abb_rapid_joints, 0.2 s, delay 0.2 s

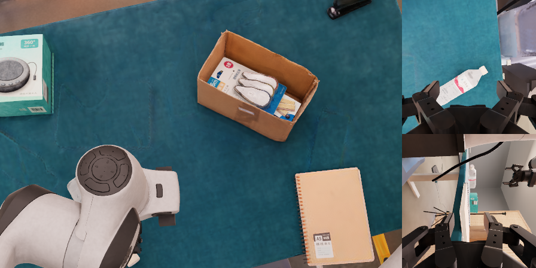R joints -51 60 -33 -117 44 66 31, 123 -466 18, 41 91 -2, 2 1 100, 45. L joints -29 -30 -5 -155 -3 124 22, 300 52 244, -2 0 -100, -99 13 2, 85. Camera 118 -33 1252, 29 -6 -95, -21 -98 0
T_ROB_R: MoveAbsJ [-51.0,60.5,-33.5,-116.6,44.1,65.7,30.5], vmax, fine, tool0;
T_ROB_R: g_MoveTo 45.0;
T_ROB_L: MoveAbsJ [-28.6,-30.4,-4.6,-155.3,-3.4,124.3,21.9], vmax, fine, tool0;
T_ROB_L: g_MoveTo 84.9;

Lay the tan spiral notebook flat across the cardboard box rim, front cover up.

T_ROB_R: MoveAbsJ [-52.3,62.5,-32.1,-114.7,45.2,65.0,30.0], vmax, fine, tool0;
T_ROB_R: g_MoveTo 44.8;
T_ROB_L: MoveAbsJ [-28.4,-31.1,-4.7,-155.7,-3.2,124.7,21.7], vmax, fine, tool0;
T_ROB_L: g_MoveTo 85.0;
